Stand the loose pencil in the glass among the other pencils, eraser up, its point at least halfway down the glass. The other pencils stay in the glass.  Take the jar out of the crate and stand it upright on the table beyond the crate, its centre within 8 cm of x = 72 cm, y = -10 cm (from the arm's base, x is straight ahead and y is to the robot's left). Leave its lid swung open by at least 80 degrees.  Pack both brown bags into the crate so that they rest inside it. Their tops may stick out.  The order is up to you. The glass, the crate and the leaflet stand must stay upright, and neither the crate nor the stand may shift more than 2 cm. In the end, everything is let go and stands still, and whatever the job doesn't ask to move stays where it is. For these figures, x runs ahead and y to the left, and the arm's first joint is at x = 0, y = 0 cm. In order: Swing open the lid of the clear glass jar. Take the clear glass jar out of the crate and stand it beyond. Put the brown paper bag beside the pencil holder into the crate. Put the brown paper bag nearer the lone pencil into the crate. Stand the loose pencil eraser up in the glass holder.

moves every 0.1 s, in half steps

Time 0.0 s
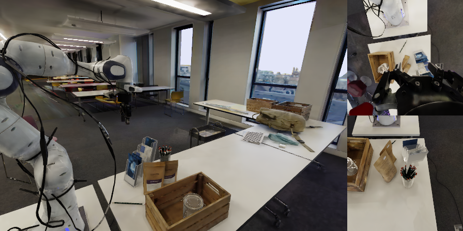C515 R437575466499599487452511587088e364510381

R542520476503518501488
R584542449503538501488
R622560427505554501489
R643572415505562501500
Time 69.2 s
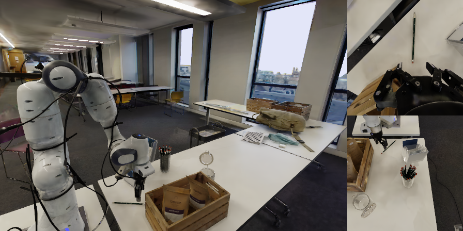C515 R460667438498600501506499600079e405509405

R504608511499498505500
R505580513
R507558512
R508538509
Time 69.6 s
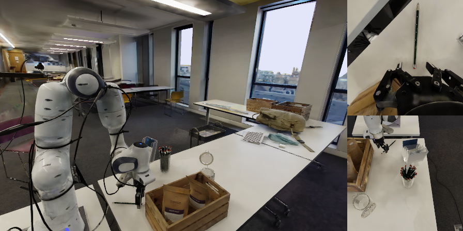C515 R460677439497600500505500600079e416513412

R507526508
R504518507
R502516508
R501516506
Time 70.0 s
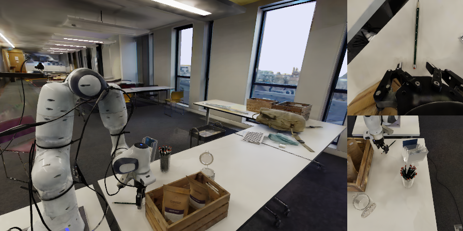C515 R460678439497600501505500600079e418514413

R501516506
R500514504
R502512503
R501508502
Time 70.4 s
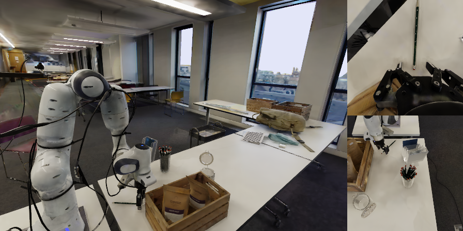C515 R460679440496600501505500600079e420515414

R501504502
hold
hold
R500496500
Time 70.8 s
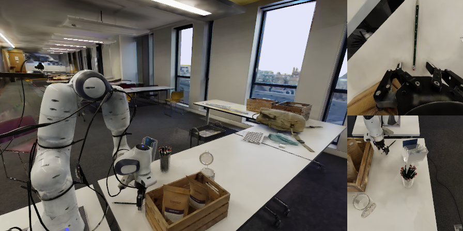C515 R461680440496600501505500600079e421516414

R499496498
R497496499
R497496499
R497496499
R497496499
R497496499
R500496500499502498460
R503496501499502498460
R501496502499502498460
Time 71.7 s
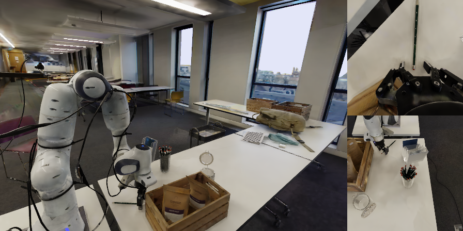C515 R461680440496600501505499600060e421516414

R501498502498502501460
R500498500498502501460
R497502499498502501460
R494500497497502502466
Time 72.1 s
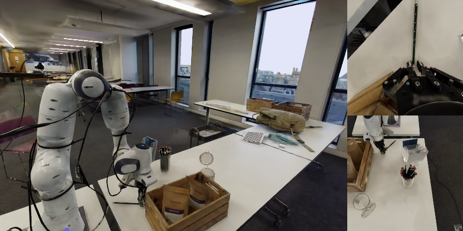C515 R462679440497600501505499600019e420515414

R494502497497502502476
R500500500500500500486
R500500500500500500495
R500500500500500500495
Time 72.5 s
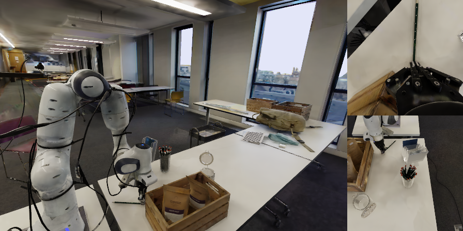C515 R462679441498600501505499600005e419515413

R500500500500500500495
R502474503502498499495
R502448508505496497495
R507412519512486493495
R504386528520478491495
R506362538530466487495
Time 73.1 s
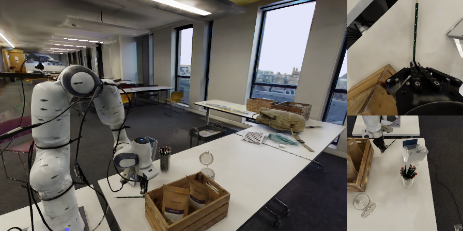C515 R465669445502600509498491600005e411511409

R507346549538458482495
R507336561544450479495
R505332569549446476495
R504332574551444475495
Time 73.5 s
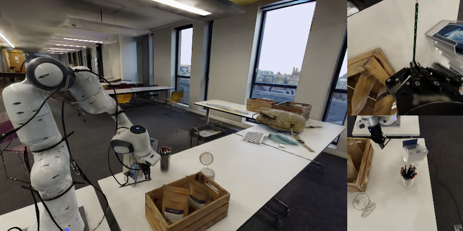C515 R469646454509595531474473593005e391506398

R505334576552444474495
R508336578552444474495
R512334581553444476495
R517338585553444476495
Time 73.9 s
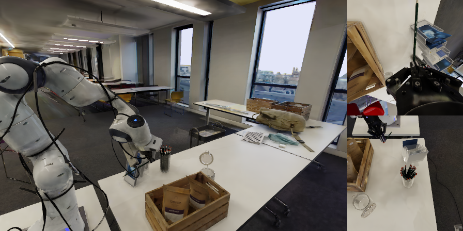C515 R471623465510582556446457572005e379507386

R521340585553446476495
R525358587552446474495
R529376590551446475495
R532406595551446475495
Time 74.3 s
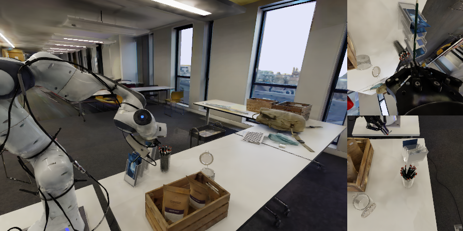C515 R473600477502562578423450541005e379507380

R539430600548446475495
R548456604548446475495
R555474607545446474495
R561484610545446474495
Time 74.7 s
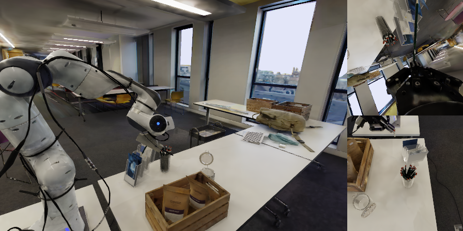C515 R476588491486539591410456505005e390506387

R564490611542446473495
R564492611542446473495
R562494612542446473495
R557498608542444473495
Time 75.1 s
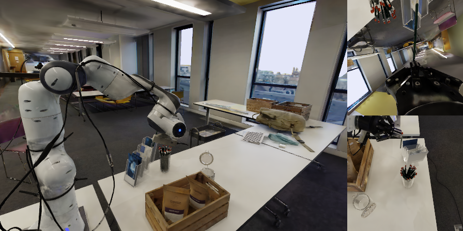C515 R481582506466519592408472472005e408510403

R554504602542444473495
R550514582539448475495
R544522565534452478495
R535530540525462483495
